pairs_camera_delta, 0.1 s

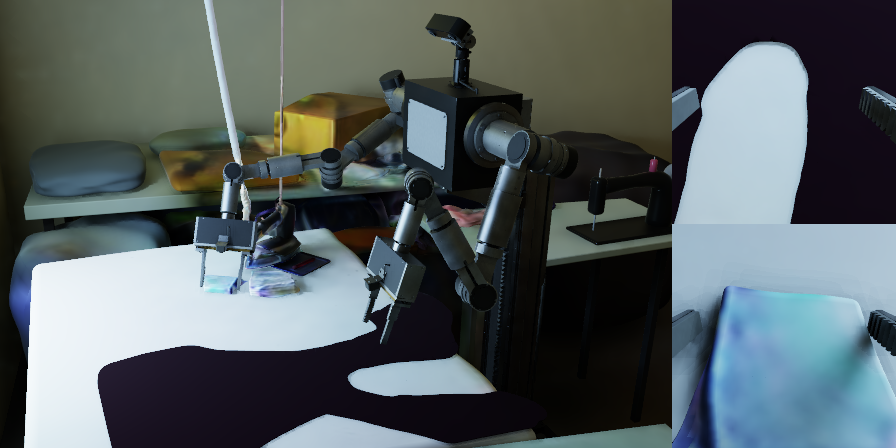R -308 159 1989, -9 98 -16, -99 -8 6, 92. L 83 214 1557, -28 93 24, -32 -33 89, 92. Camera 850, 0 -94 -34

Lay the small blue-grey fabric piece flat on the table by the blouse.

R: position x=+0 y=+1 z=+1 grip=-5 | L: position x=+0 y=+0 z=+0 rotation rx=-0.1 ry=+0.0 rz=+0.0
